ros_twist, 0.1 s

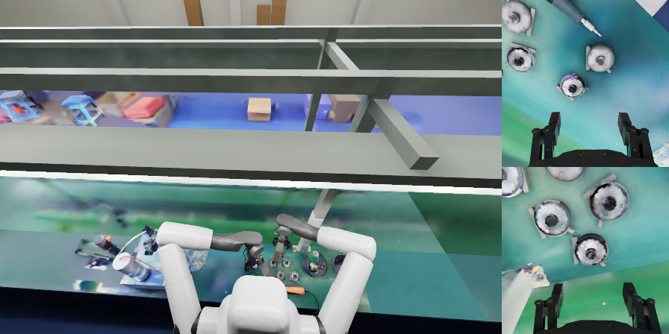R 386 -127 100, 1 -1 -100, 25 97 -1, 65. L 255 22 171, -1 -2 -100, -58 81 -1, 63. Camera -44 9 1203, 69 4 -72, 5 -100 -1

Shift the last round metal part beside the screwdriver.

finished: true
